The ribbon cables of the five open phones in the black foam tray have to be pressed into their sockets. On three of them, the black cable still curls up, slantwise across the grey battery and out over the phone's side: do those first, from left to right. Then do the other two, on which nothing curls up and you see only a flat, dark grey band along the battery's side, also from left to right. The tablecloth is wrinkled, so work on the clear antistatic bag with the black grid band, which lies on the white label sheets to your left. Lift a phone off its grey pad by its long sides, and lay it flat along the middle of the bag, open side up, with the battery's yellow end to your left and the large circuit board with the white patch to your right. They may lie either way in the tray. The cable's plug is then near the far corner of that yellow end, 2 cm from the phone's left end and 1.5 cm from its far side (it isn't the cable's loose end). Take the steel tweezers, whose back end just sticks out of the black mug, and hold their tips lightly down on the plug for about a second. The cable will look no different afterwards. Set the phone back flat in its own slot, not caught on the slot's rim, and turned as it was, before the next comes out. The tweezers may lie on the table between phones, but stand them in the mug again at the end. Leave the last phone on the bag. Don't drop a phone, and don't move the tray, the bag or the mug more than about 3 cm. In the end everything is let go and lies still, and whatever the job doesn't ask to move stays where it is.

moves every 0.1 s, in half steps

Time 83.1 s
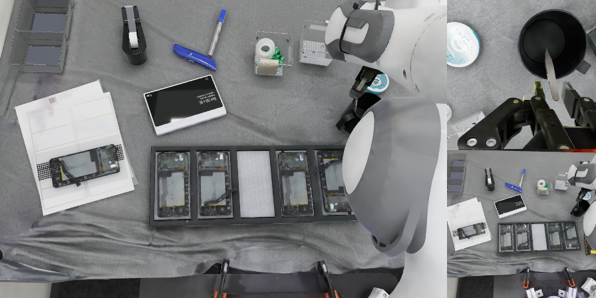C569 R596694361506600495444500417023e558565268

R499496498500502500472
R499496498500500500482
R499498498500500500491
R499498498500500500492
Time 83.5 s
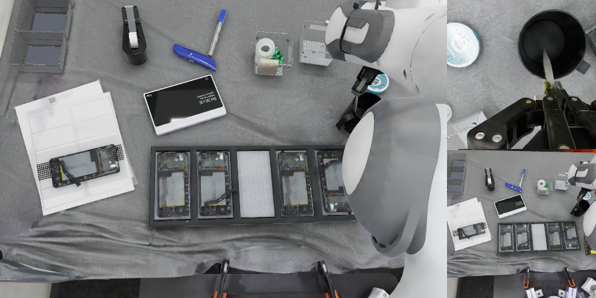C569 R595693361506600495444500417008e558565268

R499498498500500500492
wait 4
R500496500501500502492
R499490503502500503492
R504462499504500507492
R509436496507500510492
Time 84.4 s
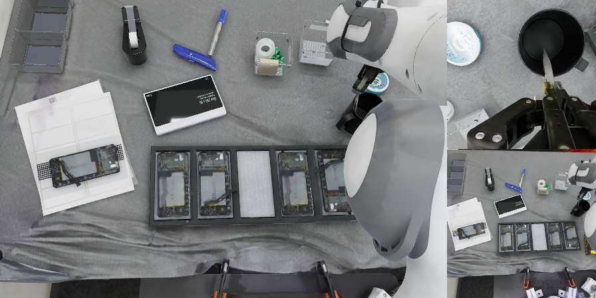C569 R595691361505600497443501418008e558564266

R521400484505500511492
R529374471502498511492
R503386464501498509492
R471408464498498508492
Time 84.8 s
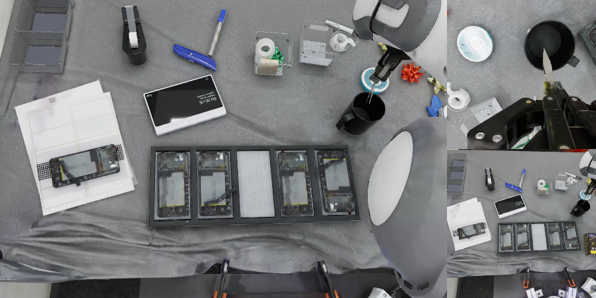C569 R599675360502600501443502418008e559558259

R433444465497498507492
R410468466496498505492
R400480468
R398484470
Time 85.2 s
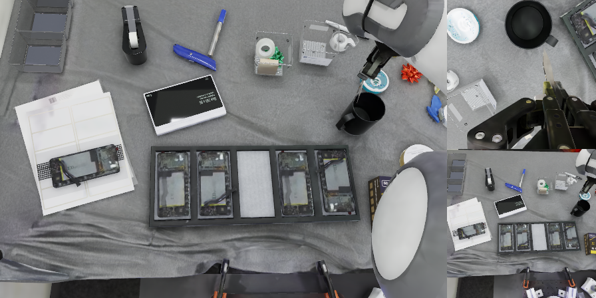C569 R589669357500600501444501417008e556553252

R402484472
R409484472
R412490472497502499492
R415494473
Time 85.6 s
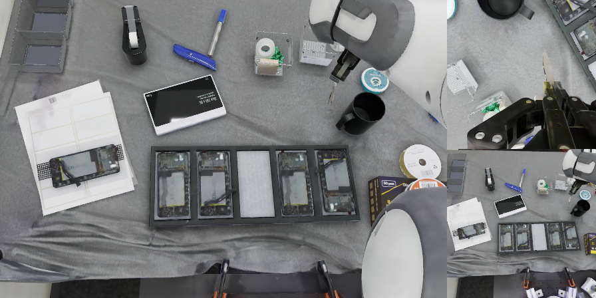C569 R571667353497600500444499417008e552550247

R417498476
R416500479
R415502480
R416502482
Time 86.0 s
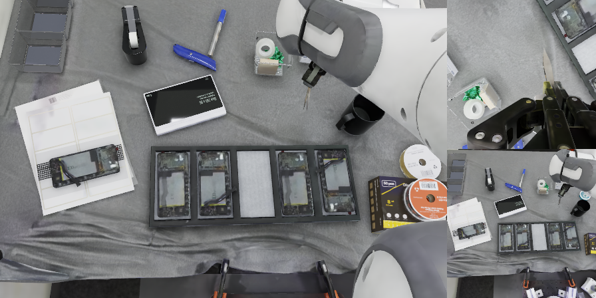C569 R556668350496600499444497417008e550548243

R414502483502502496492
R415500485
R418500485
R418500485
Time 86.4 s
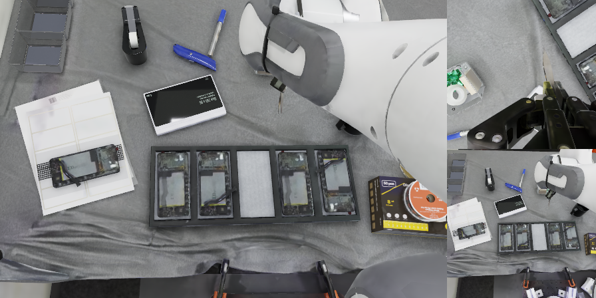C569 R542668347496600500444497417008e547547241

R416500486
R416502486502502496492
R415502487
R415502487
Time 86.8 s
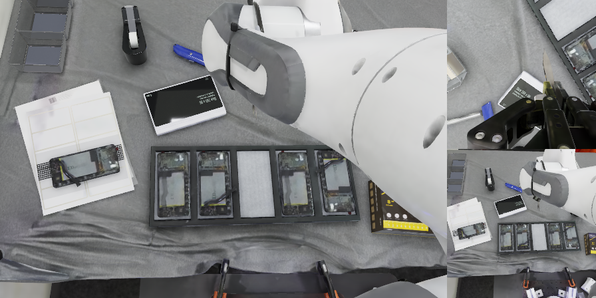C569 R527669344495600500444497417008e545547240

R416502489503502498492
R416502489
R416502489
R416502489
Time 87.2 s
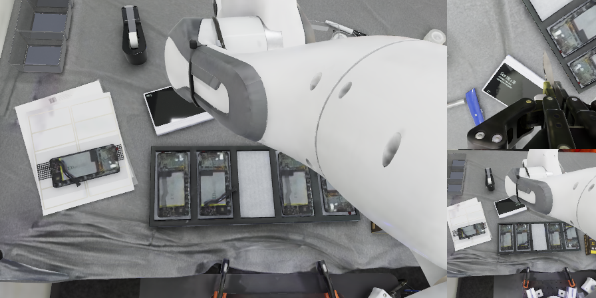C569 R513669341495600500444497417008e542547239

R414504490
R412508491
R412512494
R411516497503502498492
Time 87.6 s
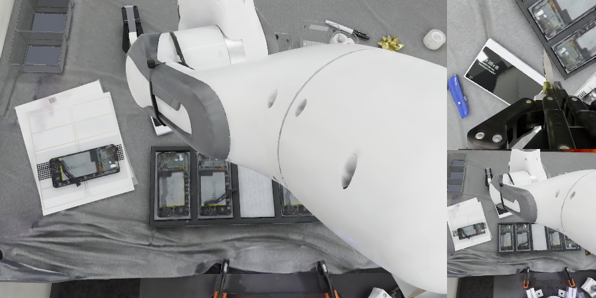C569 R499669338494600501444498417008e539547238

R411520499
R410522502
R408524503
R405524506
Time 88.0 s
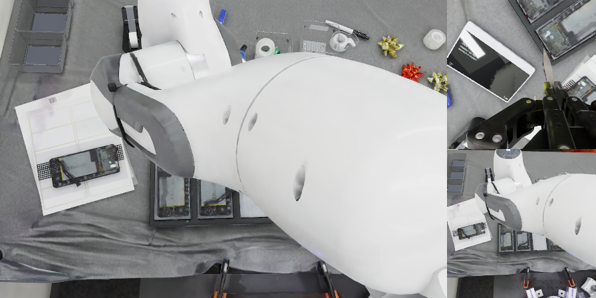C569 R487671334494600502444498417008e537548239

R405526508
R401526511503504498492
R401528513
R401528511
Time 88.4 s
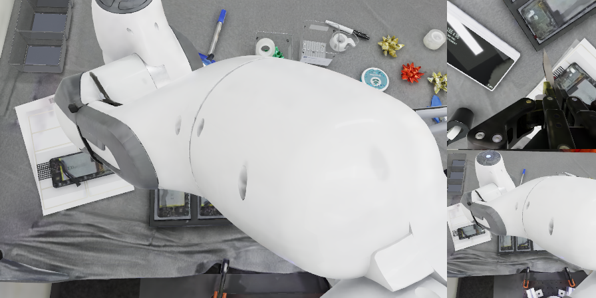C569 R472674331494600502444499417008e532550242

R400528512
R398528510
R398530513
R397530511502502499492
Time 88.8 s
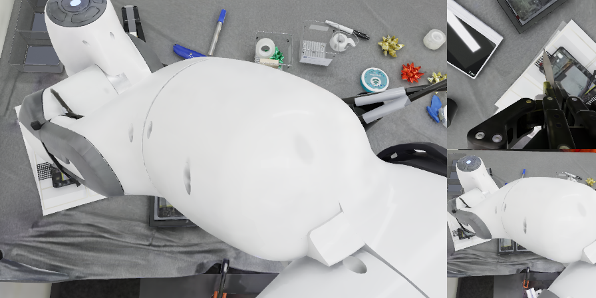C569 R458677328494600503444499417008e527553246

R395532512
R395530512
R394530511
R394530511503502501492
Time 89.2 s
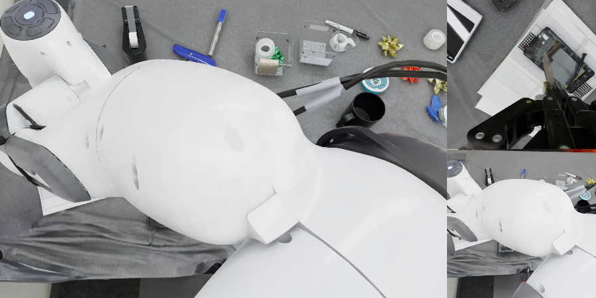C569 R446680326494600503444499417008e522556249

R396532509
R396532509
R394532511
R394532511
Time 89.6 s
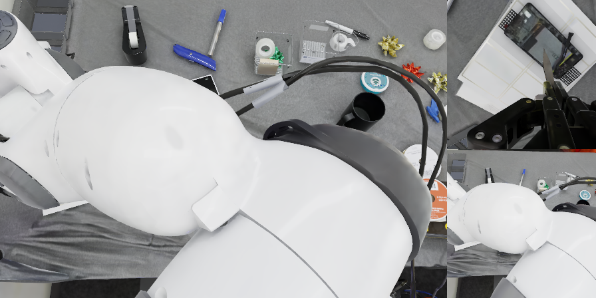C569 R430683324492600504445499417008e514561252

R421526514
R431530515
R441530516
R445530515
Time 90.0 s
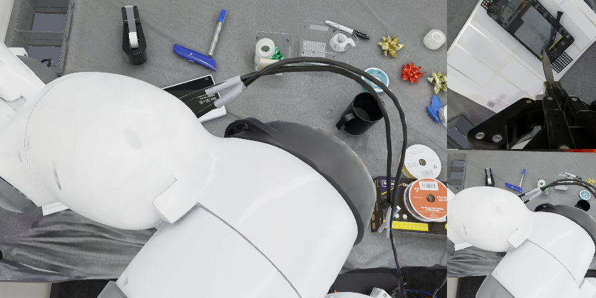C569 R421685323491599504445499417008e510565254

R450530512
R457528512499504496492
R466524513499504496492
R474518515501504494492
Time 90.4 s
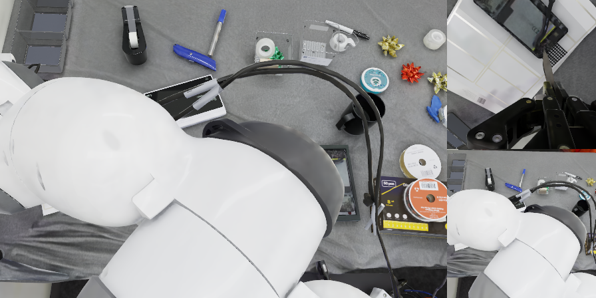C569 R414689322490599504444498417008e506569256

R483520518501504494492
R489524517501502494492
R493528519501502494492
R495530518501502494492
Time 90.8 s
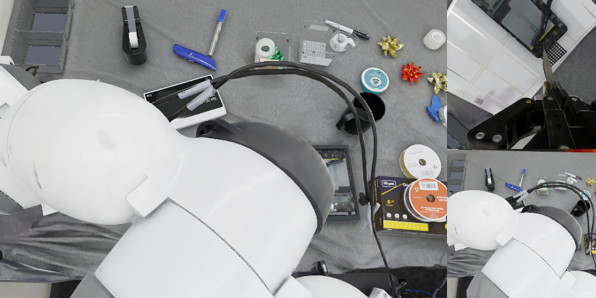C569 R413690322491599504444498417008e505570256

R493528519
R492522520
R492516520
R490512521
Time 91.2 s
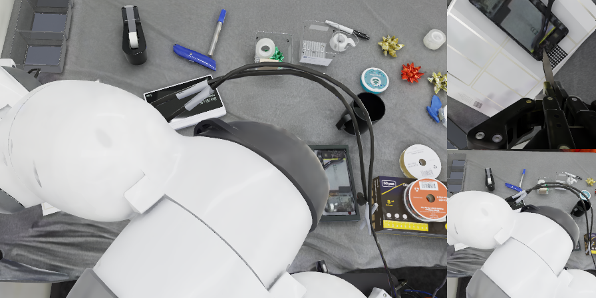C569 R413692321491600504445498417008e504572257

R492510520
R492510520
R494512516
R495510511
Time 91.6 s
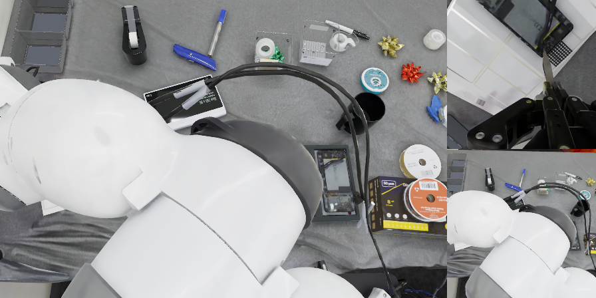C569 R412693323492600505444500417008e503573258

R499506506
hold
R503496498
R505494497
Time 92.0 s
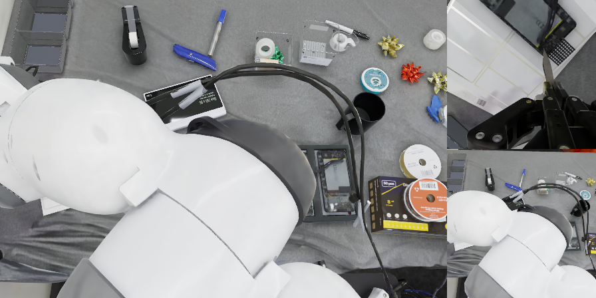C569 R412694324492600505444500417008e503574258

R504496495
R504496495
R505496497
R503496498
R503496498
R503496498
R503496498
R503498498
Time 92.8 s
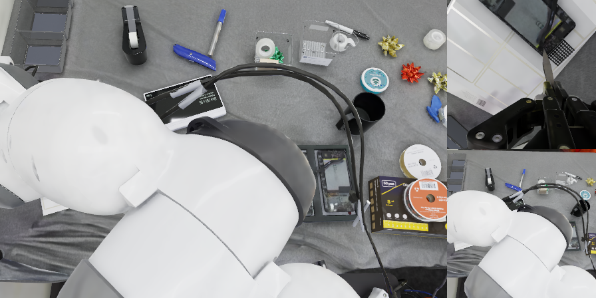C569 R412694324493600505444500417008e503574258

R503500498
R505506497
R507514496
R507520496
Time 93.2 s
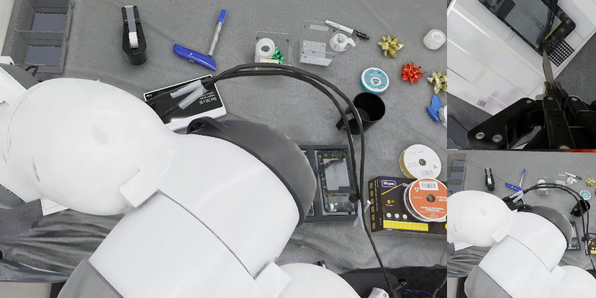C569 R412694324493600505444500417008e503574258

R505520497
R503522498
R499522498
R496520501
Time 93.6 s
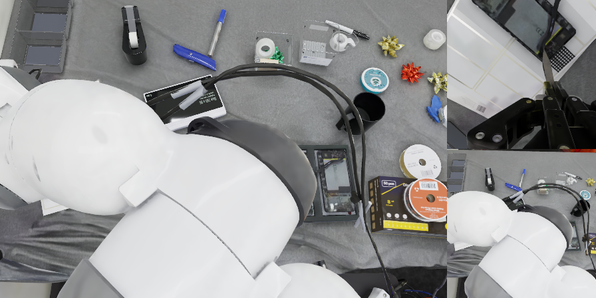C569 R414696323494600504444500417008e503574258

R494518502
R493516504
R492514506
R492514506
R491514504
R491512504
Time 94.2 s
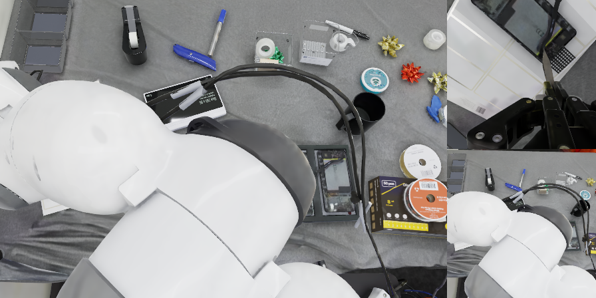C569 R413697323494600504444500417008e502574258

R492510503
R495506503
R497506502
R497504502
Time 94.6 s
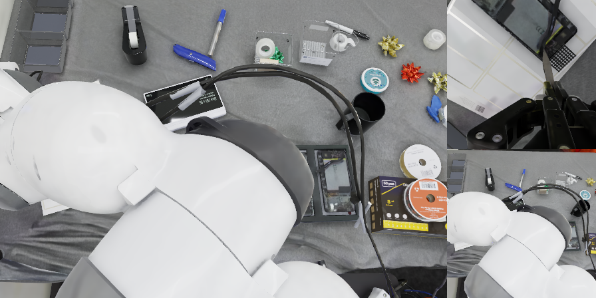C569 R413697323493600505444500417008e502575259

R498504501
R498504501
R500504500
R500504500
R500504500
R500504500
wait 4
R502486499
R502470499
R513446501499498498492
R526422502499494498492
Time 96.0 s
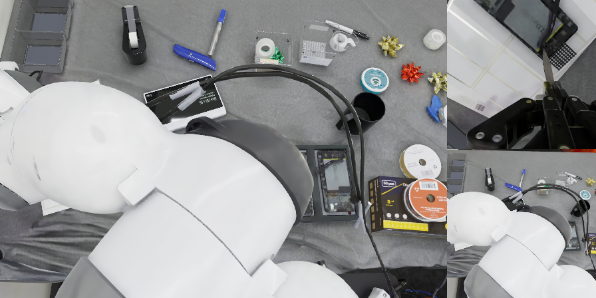C569 R412697324492600506444500417008e503574259

R555416507498492497492
R585418508497490495492
R607428505496488493492
R618436500494488494492
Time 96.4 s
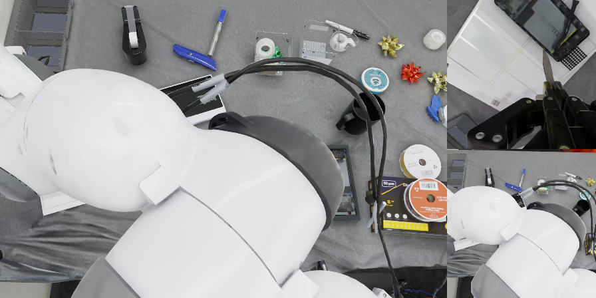C569 R420690329493600507446502416008e507570258

R621440494494486494492
R616442487493486497492
R613442485493486497492
R610442484494486499492
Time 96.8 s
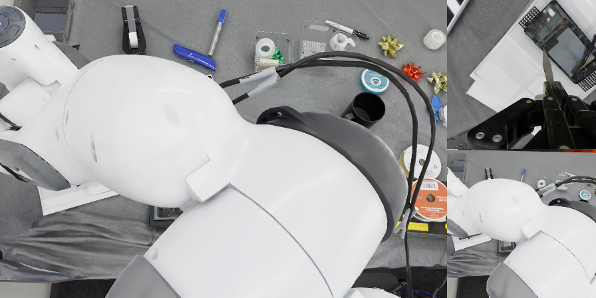C569 R436687332496600506449503414008e515564256

R605444485494488499492
R605444485493488500492
R604446486494486502492
R605446488494486502492
